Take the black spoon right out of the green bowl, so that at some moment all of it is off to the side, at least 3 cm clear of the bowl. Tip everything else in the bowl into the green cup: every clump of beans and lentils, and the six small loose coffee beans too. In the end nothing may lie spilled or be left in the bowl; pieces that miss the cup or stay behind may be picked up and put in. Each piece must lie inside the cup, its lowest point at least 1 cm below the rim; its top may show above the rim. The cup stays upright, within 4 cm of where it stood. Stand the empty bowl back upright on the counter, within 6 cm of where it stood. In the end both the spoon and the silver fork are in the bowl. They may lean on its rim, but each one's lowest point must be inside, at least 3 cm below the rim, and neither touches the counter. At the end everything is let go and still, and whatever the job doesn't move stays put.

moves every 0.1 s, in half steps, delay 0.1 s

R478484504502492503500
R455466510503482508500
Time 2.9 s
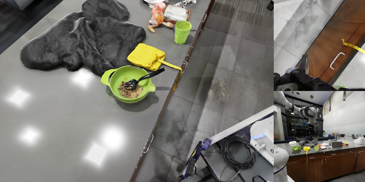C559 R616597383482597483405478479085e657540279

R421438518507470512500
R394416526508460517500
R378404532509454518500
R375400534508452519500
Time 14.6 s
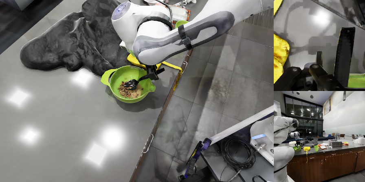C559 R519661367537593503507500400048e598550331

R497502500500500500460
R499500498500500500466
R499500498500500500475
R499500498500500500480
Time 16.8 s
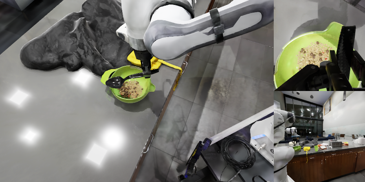C559 R507643351509600499506499400020e611540321

R491516439503506518490
R489516437502506516490
R485518435503506518490
R475522426502508519490
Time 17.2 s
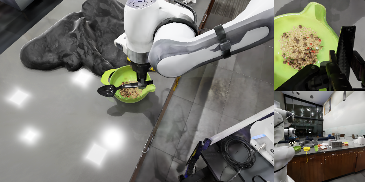C559 R501646341499600499506499400020e612540319

R488516439503506513490
R485518435501506514490
R480520435502506516490
R471526426502506519490
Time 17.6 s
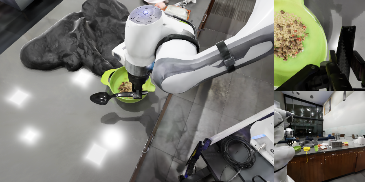C559 R495648332491600499504500400020e611540317

R482524441501506514490
R478526439501504514490
R473528440502504516490
R466532430502504519490
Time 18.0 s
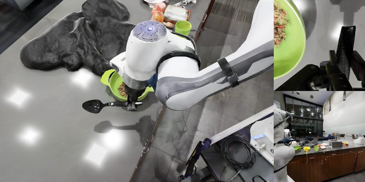C559 R490651322482598498503499400020e610540316

R477528444504504515490
R478540446505504514490
R477548447505504514490
R471558439505502516490
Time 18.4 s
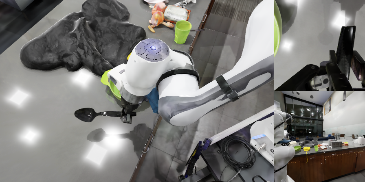C559 R484655313474596498501498400020e607542315

R482548453503502513490
R486562463503502510490
R490572475503502508490
R490584477503502508490
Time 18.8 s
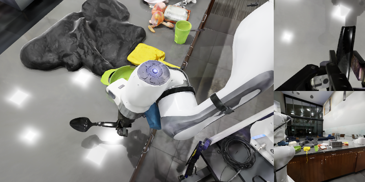C559 R480662305468595499500499400020e601545315

R494568479502500506490
R501568484
R503560490
R502554496
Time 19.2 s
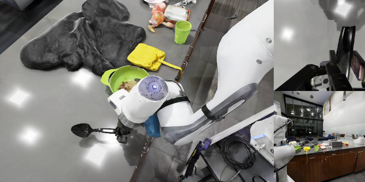C559 R478673303465594499500499400020e594549316

R504550495
R501542494
R501534494
R501526494
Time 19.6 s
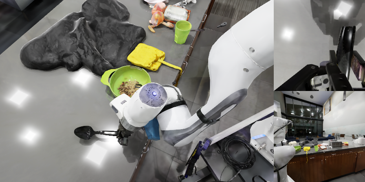C559 R479680303465594499500499400020e591552316

R501522494
R501520494
R501520494
R501520494
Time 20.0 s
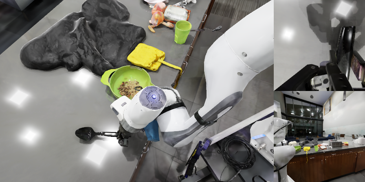C559 R478684303465594499500499400020e589554315

R501516494
R501510494502500503520
R501506494502500503520
R502502493501500502520
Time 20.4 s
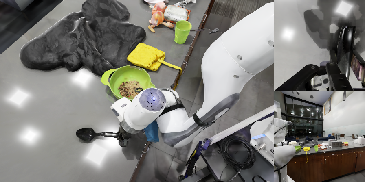C559 R478686303465594499500499400024e587555315

R502502493501500502513
R502502493501500502505
R504502495
R502502496
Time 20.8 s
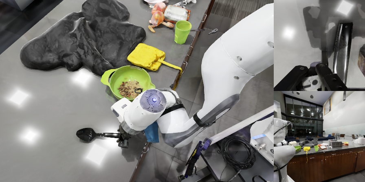C559 R478686303465593500500500400040e587555315

hold
hold
hold
hold
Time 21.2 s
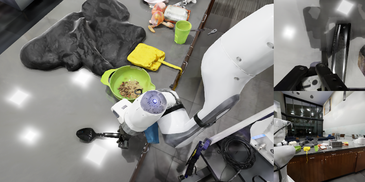C559 R478686302464593500500500400040e588554315

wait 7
R513472500
R523446500
R538404501
R557368502
R563348522499508488500
R566344540500514480500
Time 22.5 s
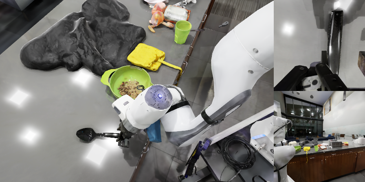C559 R479675302462592499498499400040e594550315

R545374561498524471500
R524410570494530466500
R499446574492534463500
R478468573489538463500
